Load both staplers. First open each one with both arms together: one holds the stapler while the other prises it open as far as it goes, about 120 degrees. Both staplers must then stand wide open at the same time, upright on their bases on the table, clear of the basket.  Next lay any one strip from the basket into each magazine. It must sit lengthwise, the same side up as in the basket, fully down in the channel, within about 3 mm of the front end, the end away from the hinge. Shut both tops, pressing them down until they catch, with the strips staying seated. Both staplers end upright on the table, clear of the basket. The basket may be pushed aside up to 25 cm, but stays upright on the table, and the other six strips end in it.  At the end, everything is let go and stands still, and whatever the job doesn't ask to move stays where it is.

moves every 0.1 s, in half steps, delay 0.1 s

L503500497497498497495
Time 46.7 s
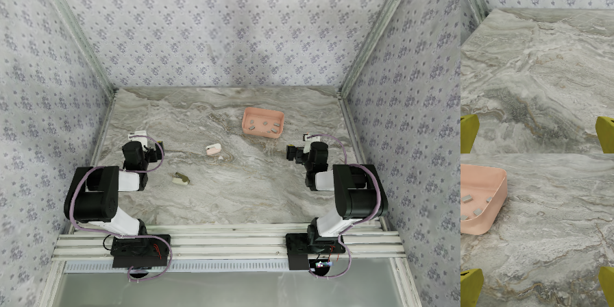C560 R573723389503549587600497498093 L412720390487546588599504513093

L504502496494496494495
L511502489486492489494
L517496486483488483494
L521488485477482477494
L520484483473476473494
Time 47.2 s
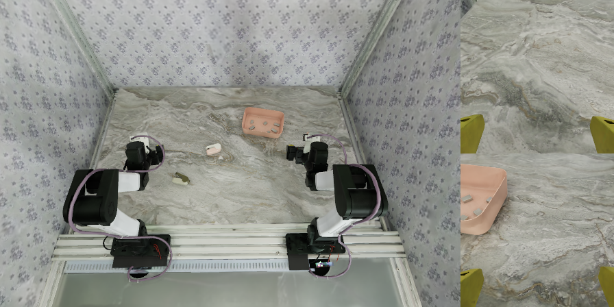C560 R573723389503549587600497498093 L415722387488555583599499515083

L520492475468472470494
L520504466463470469494
L520510458461470469494
L521510456459470470494
L521504456459470470494
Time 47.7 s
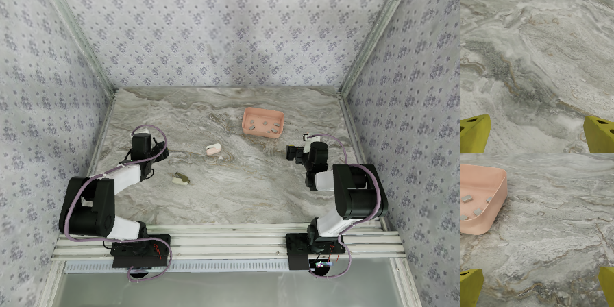C560 R573723389503549587600497498093 L420723383490573567594486530072

L523500458461472469494
L524500456461472469494
L530506451459474467495
L537512449455476466500
L538516448454476464500
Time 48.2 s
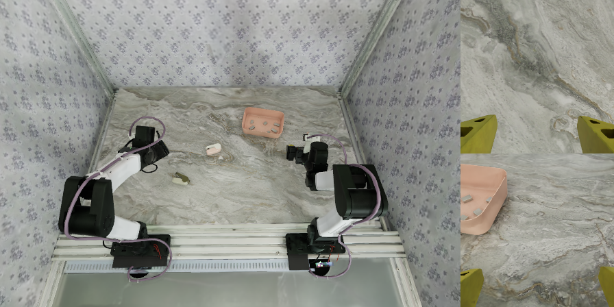C560 R573723389503549587600497498093 L424722378493586550584478549063

L540514446454476464500
L541512445455478463500
L543508446455478463500
L543508446454478462500
L541506445452476463500
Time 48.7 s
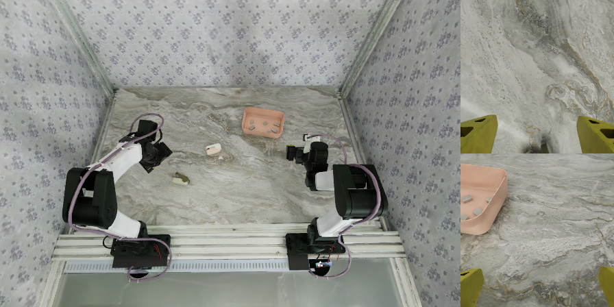C560 R573723389503549587600497498093 L430724372506596529572476565063

L541504445452476463500
L540502444452474463500
L537500444452474463500
L536498445454476464500
L534494449458478466500
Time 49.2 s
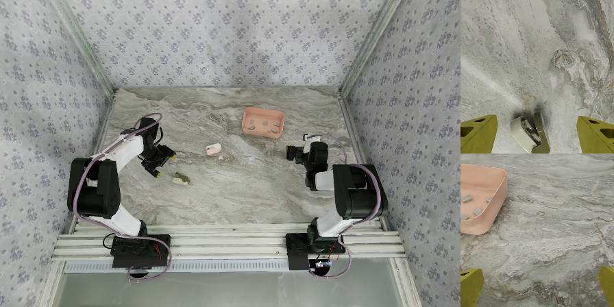C560 R573723389503549587600497498093 L436725366522597509558480579063

L531492455462480470500
L524490465470486479500
L521490468473488481500
L521490468473488481500
L520490466472486480500
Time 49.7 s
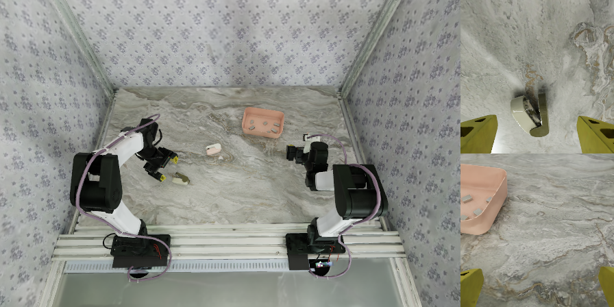C560 R573723389503549587600497498093 L439726363532595499550484585063

L517490469473488481500
L516490470475488483500
L516488473476490484500
L514488475480492486500
L511488477483494489500
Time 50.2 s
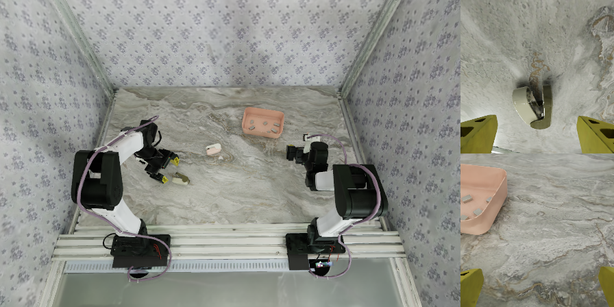C560 R573723389503549587600497498093 L441726361538592494545487589063

L510488479484496490500
L507488479484496493500
L507488479484496493500
L506488480484496493500
L504490482486496494500
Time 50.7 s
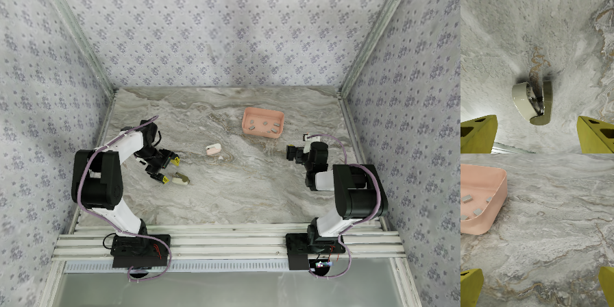C560 R573723389503549587600497498093 L442725360540591493544488589063

L503494483489498497500
L503498486492498497500
L500498492
hold
hold
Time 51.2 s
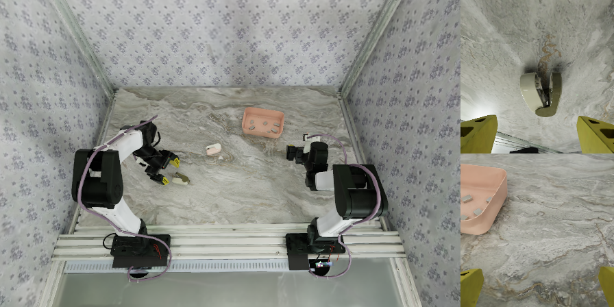C560 R573723389503549587600497498093 L442725358542590488542492590063

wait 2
L503506503
L504512504
L508524503
L516534504501500499500
L518542504
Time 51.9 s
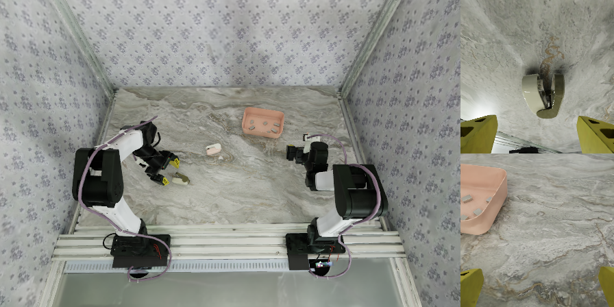C560 R573723389503549587600497498093 L442726359542590488541493591063

L520544500
L520540497
L518534499506502497500
L516530499
L514530497
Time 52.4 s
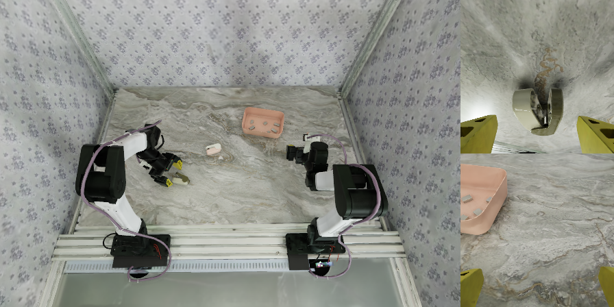C560 R573723389503549587600497498093 L444731359543590488540493591063

L516530496
L513524496
L513522496
L511520494
L510520493501502499495
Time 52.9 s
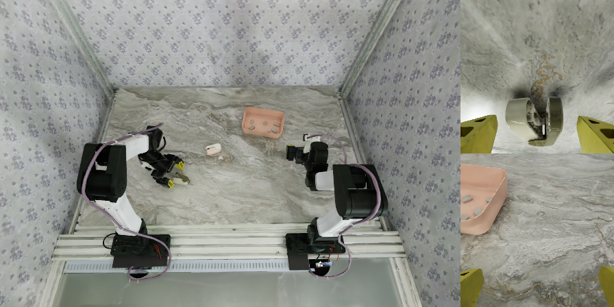C560 R573723389503549587600497498093 L445734359543590489540491591063

L509518492500502500495
L507514493500502500494
L507512493501502499494
L507512493501502499494
L507512493501502499494
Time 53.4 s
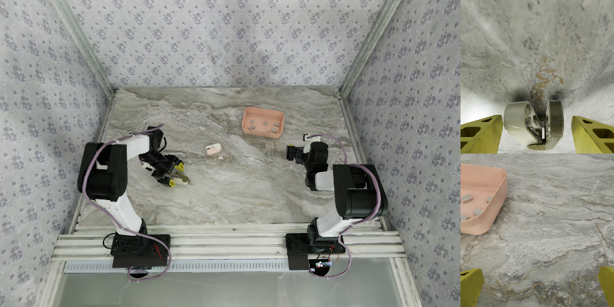C560 R573723389503549587600497498093 L446735359544589489540492591052

L506510494501502501494
L504506496501502501494
L503504500501502501494
L499502501500500500494
L499500501500500500494
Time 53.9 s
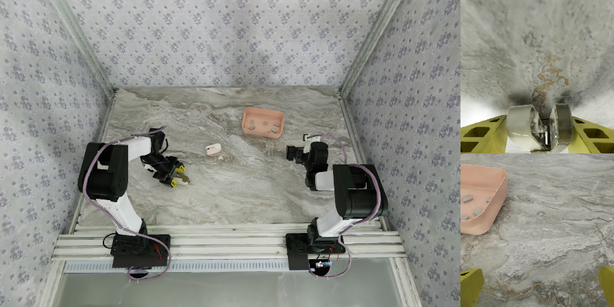C560 R573723389503549587600497498093 L447736358544589489541491591043

L497500500500500500495
L497500500500500500495
L497500500500500500507
hold
hold
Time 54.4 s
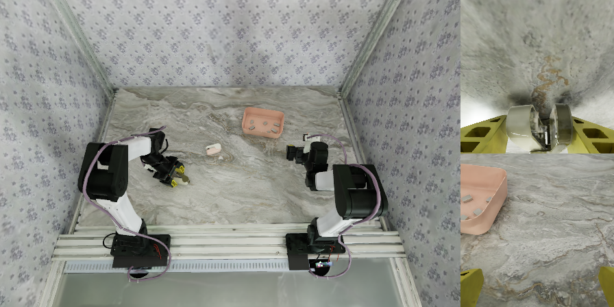C560 R573723389503549587600497498093 L447736358544589489541491591042

hold
R500488500500500500462 L500490500
R500476500500500500462 L500480500
R492452497500496503480 L501456499
R483424500503494506500 L503430500503500500500
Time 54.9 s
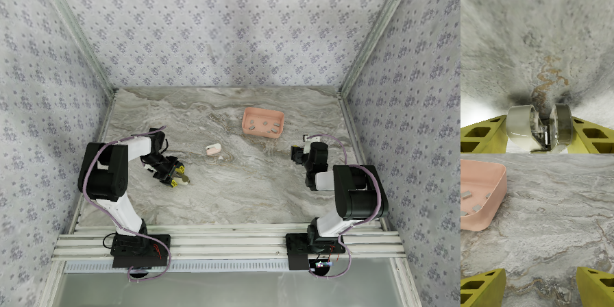C560 R573723387503552586600497498056 L447736358544589488541492591042

R459416498503486511500 L514406506510502499500
R438424494500478520500 L524388516521502496500
R415452483493470527500 L540396517530504496500
R407472474490466532500 L549410516534506495500
R424480480491472528500 L544434513528504494500
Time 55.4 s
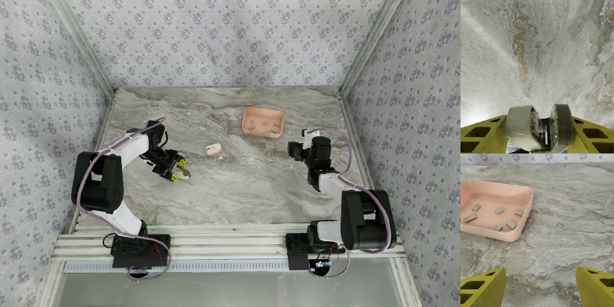C560 R564711385487551585599506511056 L451722359545589497544481588042

R421474483494472528500 L544440521534502495500
R415466483497470531500 L548440531541500493500
R424460488500474528500 L542448531538500493500
R419456487501472530500 L544444536542500495500
R415452485501470533500 L545444540547500493500
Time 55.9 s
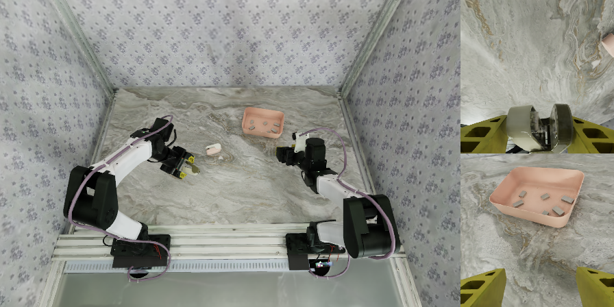C560 R551712380466553578594522526056 L460714361549587509546466582042

R425454490503474528500 L538448536544500496500
R419450487503472531500 L542440540548500495500
R414446487503470534500 L545434548552498493500
R424446491504474530500 L539440543547498493500
R419442492505472531500 L538438544547498493500
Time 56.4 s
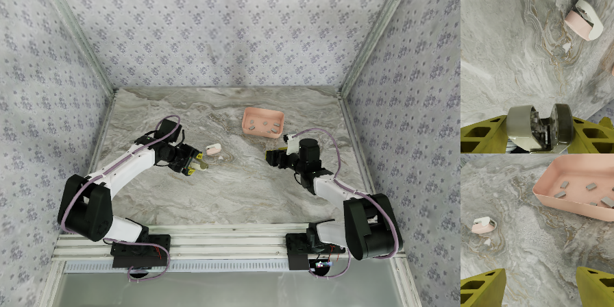C560 R537711375446550567584537540056 L470709362552582522548450572042

R414440492507470535500 L537434545548496492500
R422442498508474531500 L531440543544496493500
R418442494508472534500 L524442538540496492500
R412440494507470535500 L517444540535494493500
R424442497508474531500 L513448535531494495500
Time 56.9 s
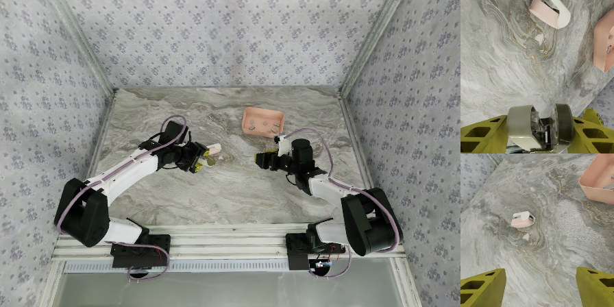C560 R524708370429543556570551550056 L475705365555578532548440564042

R418440494508472534500 L510450530527494493500
R414434492508470537500 L507452527524494493500
R424438494510474533500 L504454527524494493500
R422436493510472535500 L504456524523496494500
R425434493511474534500 L503456523523496494500
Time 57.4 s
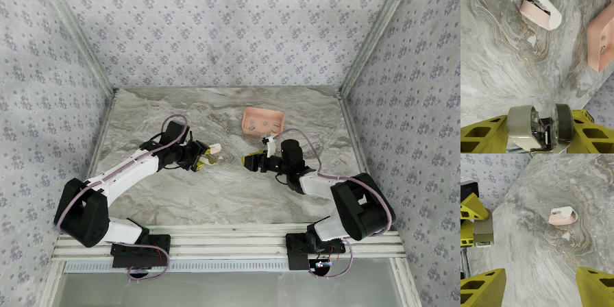C560 R511706367416533543554562557056 L476704366555576535548438562042

R425436493510474533500 L504460521520496494500
R445440498510480527500 L504474516514498497500
R453440501511484526500 L501490510507498499500
R458446500510484524500 L501498504
R455452497510484521500
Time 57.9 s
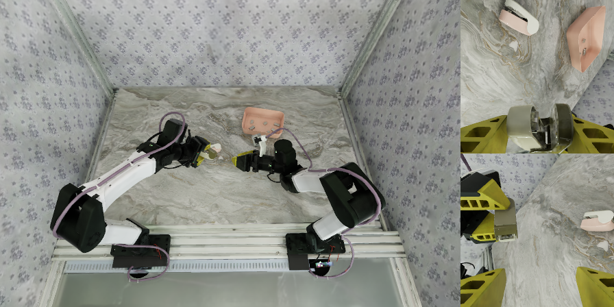C560 R502703364408523533539568561056 L476699369556571542545431557042

R459456498508484520500
R463456500510486518500
R470458501511490517500
R472460500510490516500
R470460498510490516500
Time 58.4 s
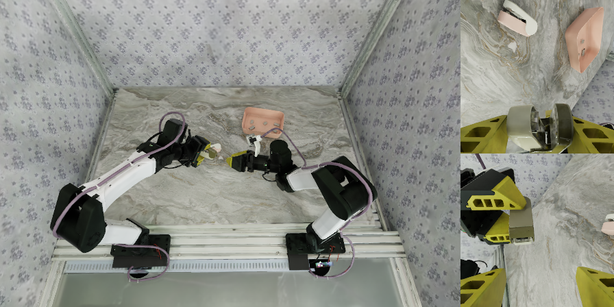C560 R497701363405518527531571563056 L476699369556571543545431557042

R470462498507488516500
R476464501508490514500
R482466504508494511500
R486468506510496510500
R487470504508496509500
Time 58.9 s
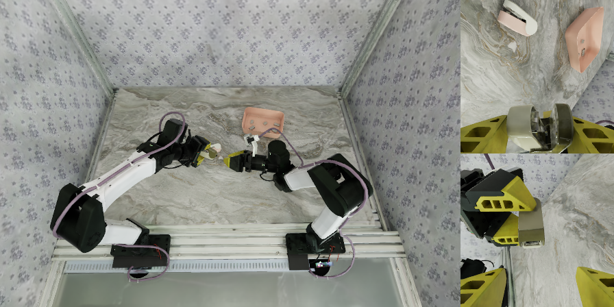C560 R495700362404515525527572564056 L476699369556571543545431557042

R489470506508496509500
R489472506508496509500
R490476504507496507500
R493486501504498504500
R496494499
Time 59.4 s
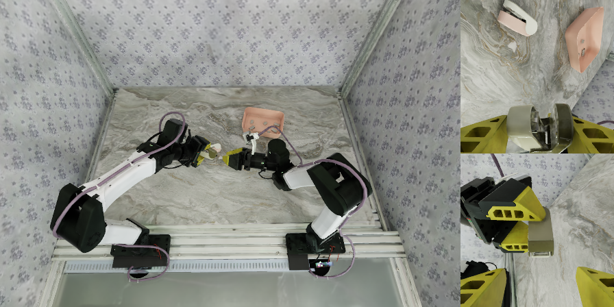C560 R493697363403510524524571567056 L476699369556571543545431557042

hold
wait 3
R496502504
R490504504501502501500
R477508508
R469510511503506503500
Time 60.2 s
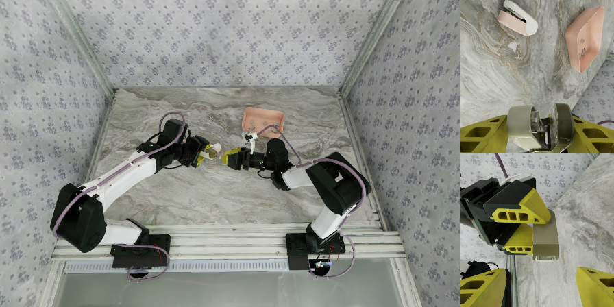C560 R491697362403510522522571567056 L476699369556571543545431557042

R462506518504508504500
R459502524504512504500
R464498527504514504500
R472496525503514503500
R483498523503512503500
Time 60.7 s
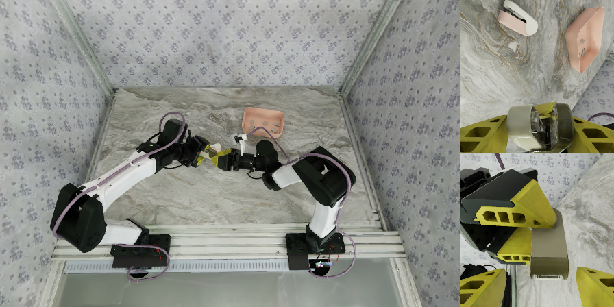C560 R482699363403508521521570568056 L476699369556571543545431557042

R490500521501512501500
R497502517500510500460
R500500514501510499460
R503500511501508499463
R501496507503504500474
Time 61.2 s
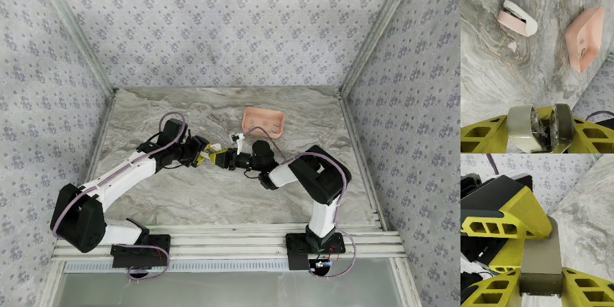C560 R481699365403508524523570567027 L476699369556571543545431557042

R501496507503504500474
R501496507503504500474
R501496507 L500502500499500501534
R501496507 L500502500499500501534
R503496506 L500502500499500501519
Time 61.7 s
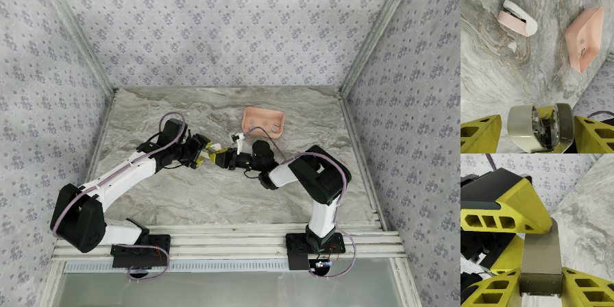C560 R481699366403508525523570567027 L476699369556571543545431557075

R501498504
hold
hold
hold
hold
